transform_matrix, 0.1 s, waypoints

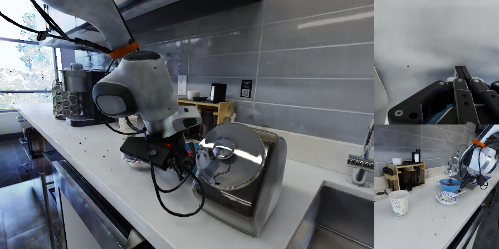R 429 -201 14, 39 -8 -92, 18 98 -1, 4. Camera -6 -442 280, 86 46 -22, 48 -88 3
matrix: -0.902 0.179 0.394 0.429 0.159 0.984 -0.082 -0.201 -0.402 -0.012 -0.916 0.014; gripper: 0.004

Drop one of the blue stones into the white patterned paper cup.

matrix: -0.903 0.179 0.392 0.420 0.160 0.984 -0.081 -0.195 -0.400 -0.010 -0.917 0.039; gripper: 0.000
